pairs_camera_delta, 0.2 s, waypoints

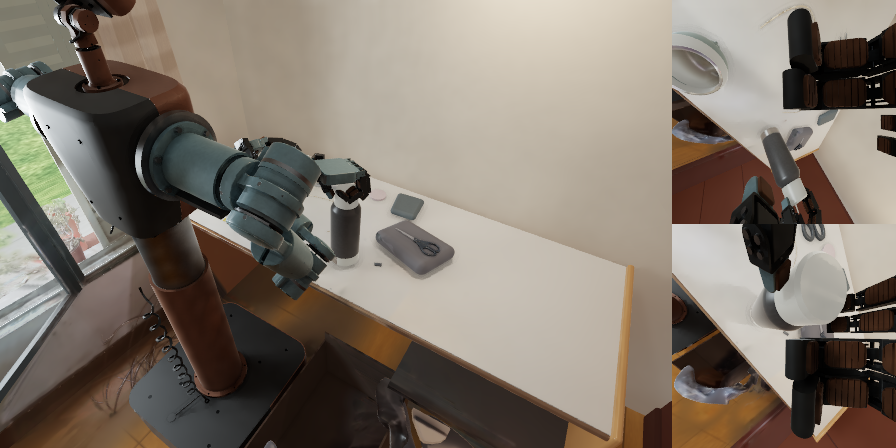R 26 -85 1099, -2 77 64, -100 -5 2, 63, tips -67 -65 112, -91 -146 119, -63 -149 116, -14 -81 61, 5 -92 52. L -206 -186 1274, 48 88 -5, 66 -32 68, 142, tips -80 49 120, -115 206 91, -91 219 85, -12 82 62, 8 92 53. Camera 928, 0 -75 -67

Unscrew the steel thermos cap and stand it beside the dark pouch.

R: position x=-104 y=-68 z=+55 rotation rx=+1.0 ry=-10.8 rz=-9.7 grip=-51 thumb thumb_x=-1 thumb_y=+0 thumb_z=+0 index index_x=+0 index_y=+0 index_z=+0 middle middle_x=+0 middle_y=-1 middle_z=+0 ring ring_x=+0 ring_y=+0 ring_z=+0 little little_x=+0 little_y=+0 little_z=+0 | L: rotation rx=-0.1 ry=+0.0 rz=-0.1 grip=+3 thumb thumb_x=+0 thumb_y=+0 thumb_z=+0 index index_x=+0 index_y=+0 index_z=+0 middle middle_x=+0 middle_y=+0 middle_z=+0 ring ring_x=+0 ring_y=+0 ring_z=+0 little little_x=+0 little_y=+0 little_z=+0
